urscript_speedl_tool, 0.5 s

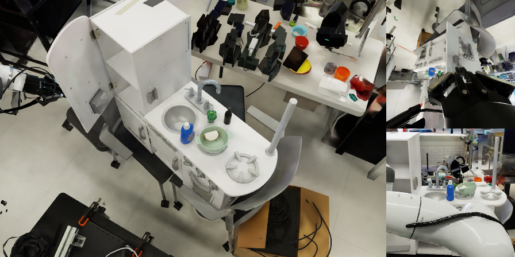R -518 1010 783, 73 66 17, -25 2 97, 17. Camera 1434, 0 85 52, 100 0 0

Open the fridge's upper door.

speedl(in_tool([0.007, 0.010, -0.007, 0.04, 0.00, 0.03]), a=5)
rq_move(255)
